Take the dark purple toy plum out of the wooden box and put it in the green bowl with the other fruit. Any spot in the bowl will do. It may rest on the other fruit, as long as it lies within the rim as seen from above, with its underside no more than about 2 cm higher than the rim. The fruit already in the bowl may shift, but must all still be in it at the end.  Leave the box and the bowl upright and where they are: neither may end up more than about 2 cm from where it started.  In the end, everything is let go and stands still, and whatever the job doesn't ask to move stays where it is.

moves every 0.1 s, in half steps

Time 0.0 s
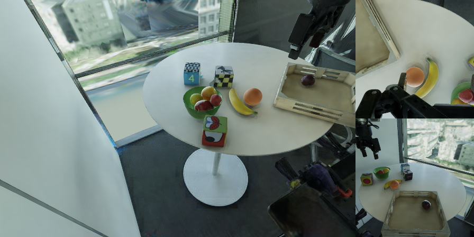C546 R577559359501600503416502446088e639455260

R516510516496492500500
R536518532494486501500
R567536562494474501500
R590550589496468500500
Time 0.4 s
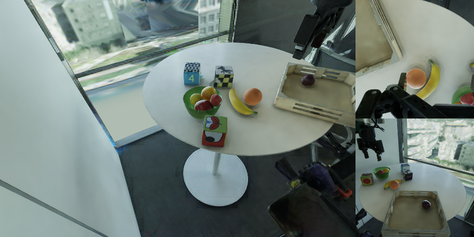C546 R582561362500600501420500440088e639454263

R606564607497460499500
R611572616499456498500
R608574619501450497500
R608574622501448497500
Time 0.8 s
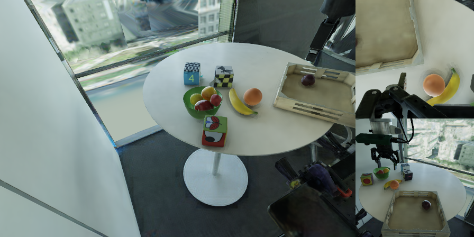C546 R599571376498600501435499424088e636454274

R606576623500446496500
R607578625500444496500
R605582626500444496500
R602586625501446497500
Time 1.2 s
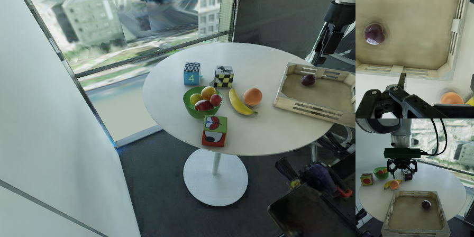C546 R616582391500600500458500409088e633456290

R600592625500452500500
R600596625500454500500
R591598618500460500500
R585600612500466500500
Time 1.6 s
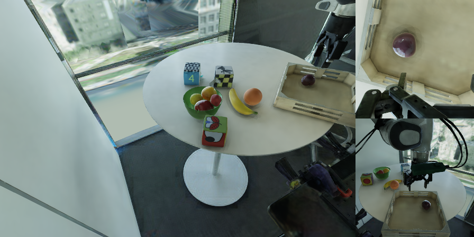C546 R631596405500600500479500402088e629462308

R561592591500476500500
R538582573500484500500
R515554552503492501500
R502528538
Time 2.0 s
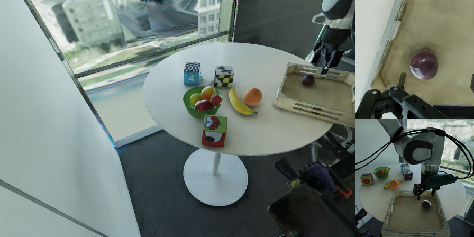C546 R639607412501600499486499401088e629470320

R496508528
R495496524
R496494521
R497496518
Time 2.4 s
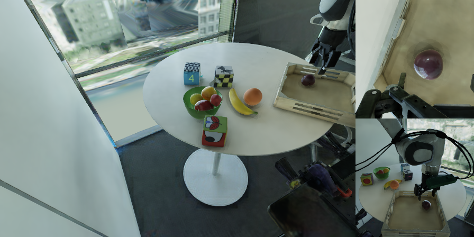C546 R638608414501600500486500401088e628471321

R499498514
R501502509
R501504506
R499504503
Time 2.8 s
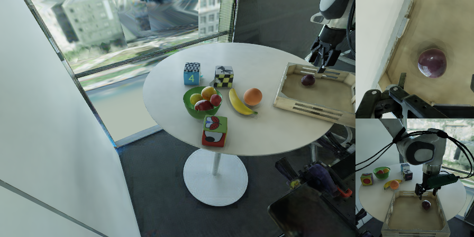C546 R638607416500600501487501401088e629471322

hold
hold
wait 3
R502522499
R504546500
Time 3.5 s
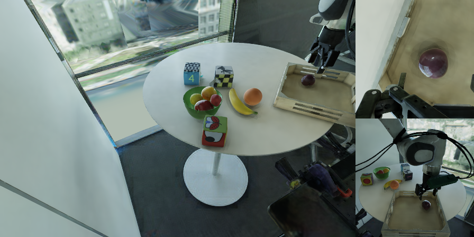C546 R638608416500600501487501401088e629472323

R504570500
R503588498
R503582498
R503568501
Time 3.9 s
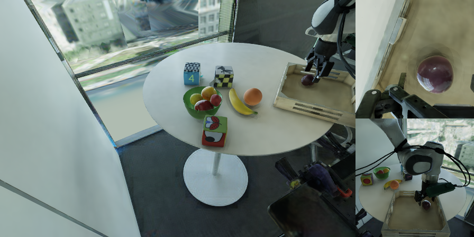C546 R638620415500600501486501401088e628476328

R500540504
R500516507
R500500507
R500494504
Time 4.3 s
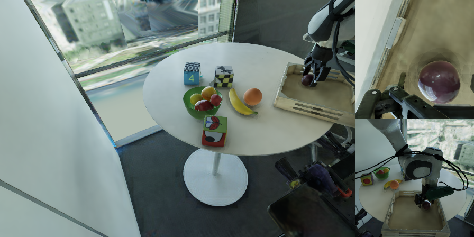C546 R639624416500600501486501401088e628479331

R501494502
hold
hold
hold
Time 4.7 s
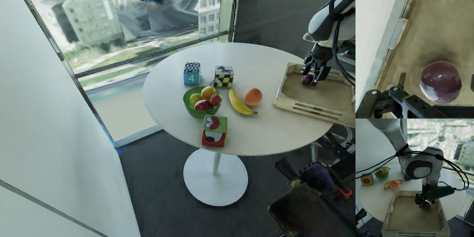C546 R639624416500600501487501401088e628479331

R499498498
R499498498
R499498498
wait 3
R499496498498500501460
R499496498498500501460
R499496498498500501460
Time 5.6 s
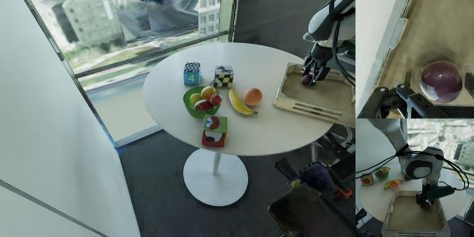C546 R639624416500600501487501401071e628479331

R498494497498500501460
R492470495497500499460
R487444494497500499460
R459412485499500498460
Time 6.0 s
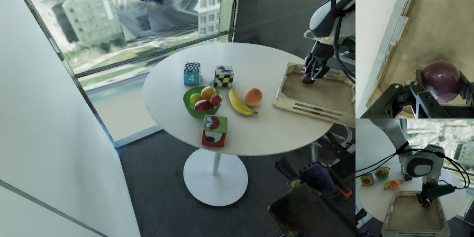C546 R638620416498600500487500401050e628477328

R430386476501498497460
R399382463500496496460
R379388446500494496490
R369404436499492494490
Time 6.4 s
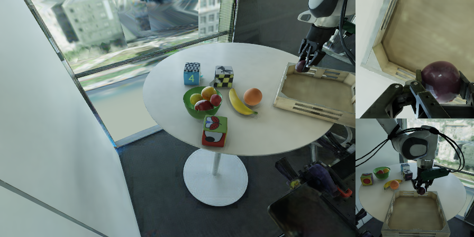C546 R622603415497600501491500400050e626469318

R367418433499492494490
R364434432499490494490
R363442435500490493490
R363450437501488495490
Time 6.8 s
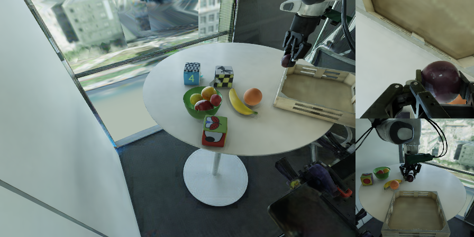C546 R598591407497600500498500400050e623463308

R360456441501488495490
R361462443501486495490
R361466446500486493490
R358470449500486493490
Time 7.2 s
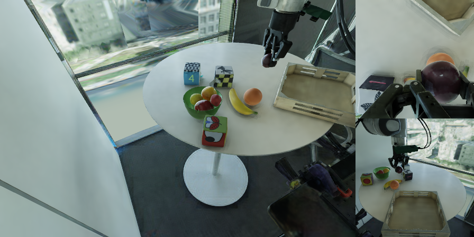C546 R575585398497600499507500400050e619461303

R355474456502486492490
R353480460503488493490
R350486463503488493490
R348498467502488492490
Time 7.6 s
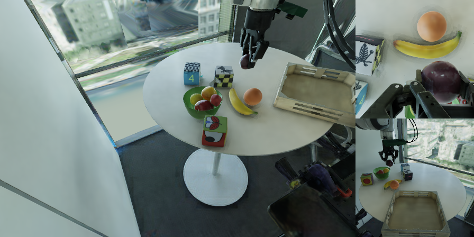C546 R551579389496600500516500401050e615462301

R345508471502490492490
R342526473502492492490
R340538477502494492490
R343560479502498492490
